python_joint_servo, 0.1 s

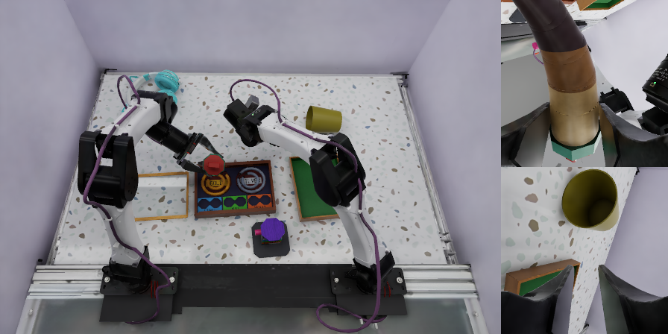R joints 42 132 109 -56 58 -6, 425 -116 113, 64 -56 -53, 31 -44 84, 30. L joints -8 112 85 -81 55 -42, 267 111 174, -30 -79 -54, 76 -54 36, 49. Camera -170 24 964, 48 -1 -88, 0 -100 1
right.servo_j([0.733, 2.295, 1.898, -0.970, 1.004, -0.104])
right.gripper.move(0.030)
left.servo_j([-0.144, 1.953, 1.480, -1.418, 0.968, -0.737])
left.gripper.move(0.049)

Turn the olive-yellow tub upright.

right.servo_j([0.677, 2.445, 2.049, -0.965, 1.215, -0.187])
right.gripper.move(0.029)
left.gripper.move(0.007)
